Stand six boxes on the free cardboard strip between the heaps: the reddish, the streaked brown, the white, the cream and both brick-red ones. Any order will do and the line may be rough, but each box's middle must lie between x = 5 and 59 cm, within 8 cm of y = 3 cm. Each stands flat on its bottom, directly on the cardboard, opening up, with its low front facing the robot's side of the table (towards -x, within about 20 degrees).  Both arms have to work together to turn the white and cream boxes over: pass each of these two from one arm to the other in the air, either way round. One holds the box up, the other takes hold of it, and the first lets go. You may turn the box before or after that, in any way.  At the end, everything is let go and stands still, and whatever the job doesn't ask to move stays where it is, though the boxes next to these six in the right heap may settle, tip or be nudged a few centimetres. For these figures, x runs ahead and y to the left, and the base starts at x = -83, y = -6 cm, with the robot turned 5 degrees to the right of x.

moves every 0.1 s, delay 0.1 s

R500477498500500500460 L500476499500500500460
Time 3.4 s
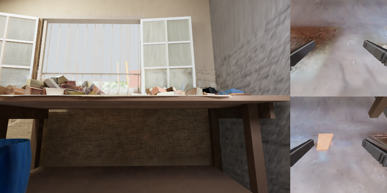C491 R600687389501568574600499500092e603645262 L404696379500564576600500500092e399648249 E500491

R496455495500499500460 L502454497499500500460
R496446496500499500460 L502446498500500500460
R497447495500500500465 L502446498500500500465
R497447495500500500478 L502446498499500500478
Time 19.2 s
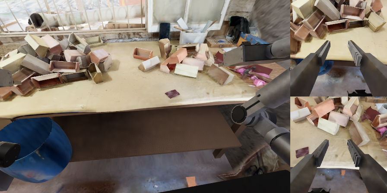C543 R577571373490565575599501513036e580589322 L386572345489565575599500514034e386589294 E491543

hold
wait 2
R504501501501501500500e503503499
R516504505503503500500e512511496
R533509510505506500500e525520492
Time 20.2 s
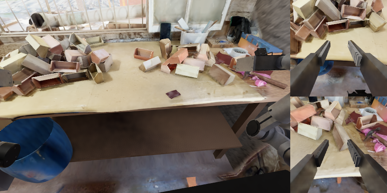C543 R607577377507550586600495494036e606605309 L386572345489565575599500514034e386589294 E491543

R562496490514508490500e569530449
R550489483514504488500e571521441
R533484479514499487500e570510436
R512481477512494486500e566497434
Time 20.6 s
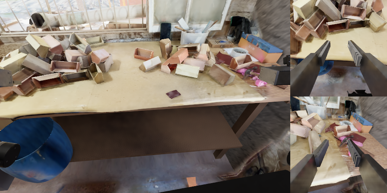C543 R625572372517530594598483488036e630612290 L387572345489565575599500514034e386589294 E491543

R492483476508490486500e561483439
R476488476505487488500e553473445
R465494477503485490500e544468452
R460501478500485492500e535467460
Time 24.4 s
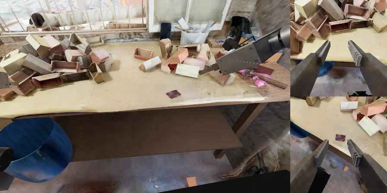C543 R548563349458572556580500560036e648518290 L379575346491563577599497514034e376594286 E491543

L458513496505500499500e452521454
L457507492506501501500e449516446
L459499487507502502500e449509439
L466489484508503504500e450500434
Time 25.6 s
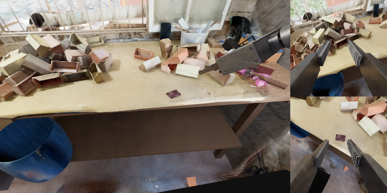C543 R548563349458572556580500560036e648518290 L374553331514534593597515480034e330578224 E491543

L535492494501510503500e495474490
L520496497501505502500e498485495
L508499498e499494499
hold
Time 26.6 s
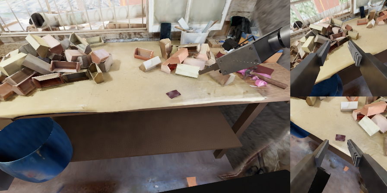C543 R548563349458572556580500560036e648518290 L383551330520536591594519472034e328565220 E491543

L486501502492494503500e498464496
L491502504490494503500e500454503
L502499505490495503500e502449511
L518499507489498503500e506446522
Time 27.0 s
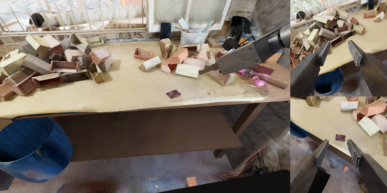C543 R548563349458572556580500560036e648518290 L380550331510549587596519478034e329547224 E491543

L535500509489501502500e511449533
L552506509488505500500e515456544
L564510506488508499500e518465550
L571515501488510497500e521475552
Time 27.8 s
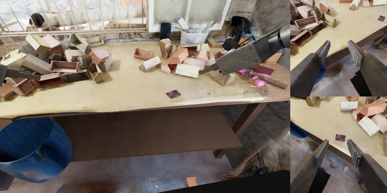C543 R548563349458572556580500560036e648518290 L425557332529570565590502457034e341527253 E491543

L511503497497502499500e504500508
L502501499
hold
hold
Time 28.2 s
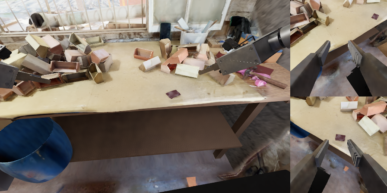C543 R548563349458572556580500560036e648518292 L427558331531572562589500455034e343527258 E491543

hold
B506499500
B511498500
B515497500
B518496500
B518496500
B518496500
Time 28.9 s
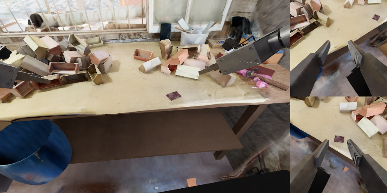C542 R549561351459572556581500559036e648516291 L429556334532572562589500454034e343525262 E491543

B518496500
B518496500
B518495500
B518495500
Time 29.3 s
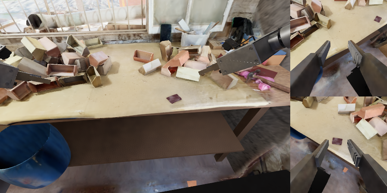C543 R548563348458572556580500561036e648518290 L428558330531572563590500455034e343527255 E491543

B518495500
B518495500
B518496500
B518496500
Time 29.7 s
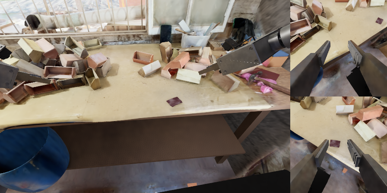C543 R553560348458572556579500561036e654515290 L433555330531572563590500456034e349523255 E491543

B518496500
B518495500
B518495500
B518495500
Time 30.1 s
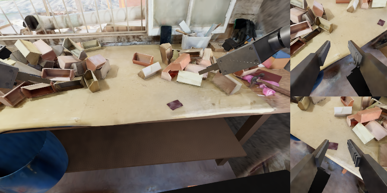C543 R546560352458572556580500560036e646516293 L425555334531572562589500455034e340524260 E491543

B518495500
B518496499
B518496499
B518496500
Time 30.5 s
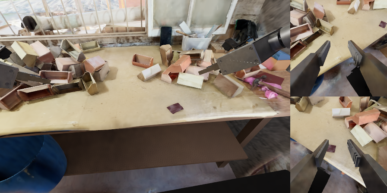C543 R547563352457572555579500561036e648518295 L427558332530572563590500456034e343526257 E491543

B518495500
B517495500
B517495500
B518496500
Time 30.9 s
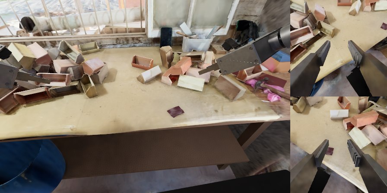C543 R549563350458572556580500560036e649518291 L429558332531572562589500455034e344527258 E491543

B518496500
B518496500
B518495500
B518495499
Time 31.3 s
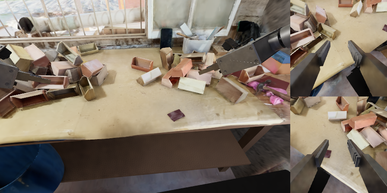C543 R548563349458572556579500561036e648518291 L428558331531572563590500456034e344527257 E491543

B518495499
B518496500
B518496500
B518496500
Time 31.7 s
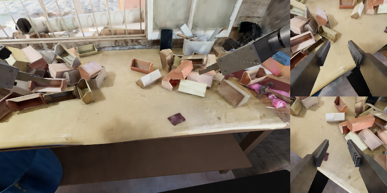C543 R549563350458572555579500561036e650518293 L429558331531572563590500456034e345527257 E491543

B518495500
B518495500
B518495500
B518495500
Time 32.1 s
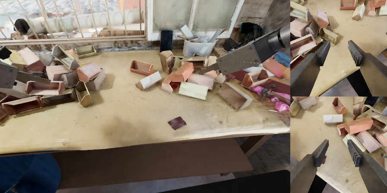C542 R550567351459572556581500559036e649522291 L429562334532572562589500454034e344531261 E491543

B518496499
B517496500
B517496500
B517495500
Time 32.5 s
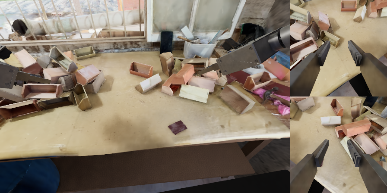C543 R547565350459572556580500559036e646520290 L426560333532572562589500454034e341529260 E491543

B518495500
B518495500
B518495500
B518496499
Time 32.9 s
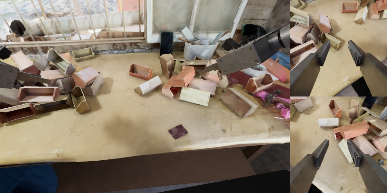C543 R548564349458572556580500560036e648519290 L428559331532572562589500455034e343527258 E491543

B518496499
B518496500
B518495500
B518495500
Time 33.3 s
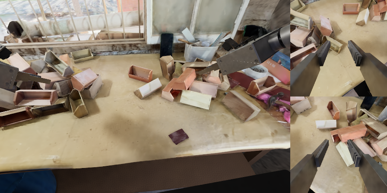C543 R549564349458572556580500560036e649519291 L429559331531572562589500455034e344528258 E491543

B518495500
B518496500
B518496500
B518496499
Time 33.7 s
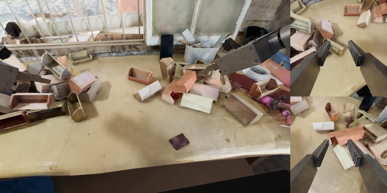C542 R552563346458572556580500561036e652518287 L432558327531572563590500455034e347527253 E491543

B518495499
B518495500
B518495500
B518495500
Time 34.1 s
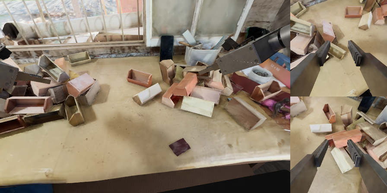C543 R549566351458572556580500560036e649521292 L429561334532572562589500455034e344529261 E491543

B518496500
B518496499
B518496500
B518495500
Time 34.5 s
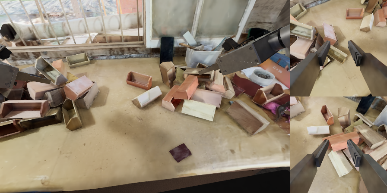C543 R548564350458572556580500560036e649520291 L428560331531572562589500455034e344528257 E491543

B517495500
B517495500
B517496500
B518496499
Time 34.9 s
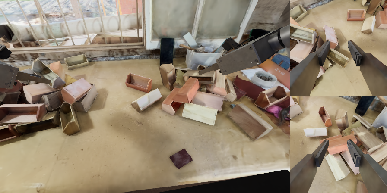C543 R549563350458572556579500561036e649518292 L429558331531572563590500456034e344527257 E491543

B518496500
B518495500
B518495499
B518495500
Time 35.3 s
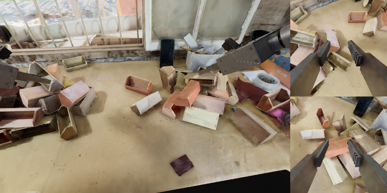C543 R547561351458572556580500560036e647517291 L427557333532572562589500455034e342525260 E491543

B518495500
B518496499
B518496500
B518496500
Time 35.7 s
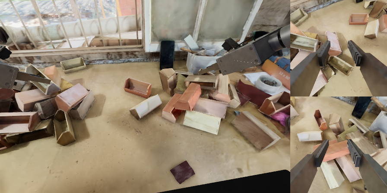C543 R550560350458572556580500560036e649515290 L429555332532572562589500455034e344523258 E491543

B518495500
B513496500
B508497500
hold
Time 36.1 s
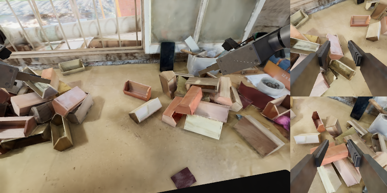C543 R548563348459572556580500560036e647518288 L427558331532572562589500455034e342526257 E491543

hold
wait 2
L505501506e504498505
L517506520498500499500e514494519
L533515538496499498500e528490535
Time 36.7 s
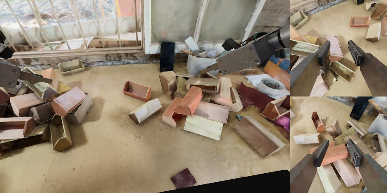C543 R547563347459572556580500560036e647518288 L432560336532572561589498455034e349525264 E491543

L546528552495499499500e542491548
L556540558495500501500e554496555
L562551557496500502500e563503554
L563556550498501503500e565509548
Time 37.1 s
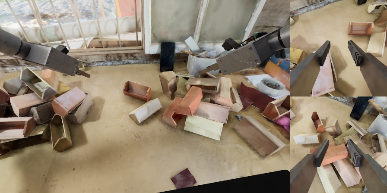C543 R548563347459572556580500560036e647518288 L453574357531576557590496456034e365524280 E491543

L558553539500502504500e561513538
L548543527501503504500e550514527
L530527514501503502500e531510515
L512510504e511503505
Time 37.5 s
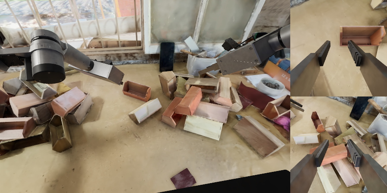C543 R548563347459572556580500560036e647518288 L473592369530577556588500453034e385528293 E491543

L502501501
hold
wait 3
L501508507500499500500
L501517514
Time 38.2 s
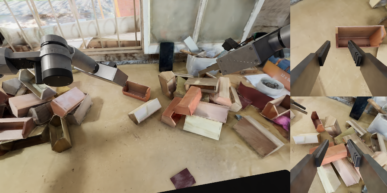C543 R547563347459572556580500560036e647518288 L473593371530577557589500454034e388530294 E491543

L503521515499499500500
L505519514
L506517512
L505515510
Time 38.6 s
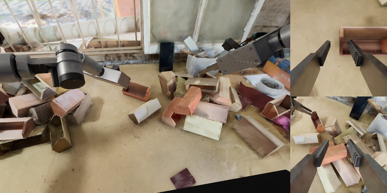C543 R548563347459572556580500560036e647518288 L474601377529577557589499455034e391534296 E491543

L503508506
L501503502500500500466
L500500500500500500466
L500499500500500500476
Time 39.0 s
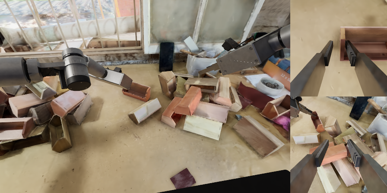C543 R548563347459572556580500560036e647518288 L475603379529577557589499455010e393536297 E491543

L500499500500500500489
L500499500500500500495
L500500500500500500495
L500500500500500500494
L500494500
L500489500
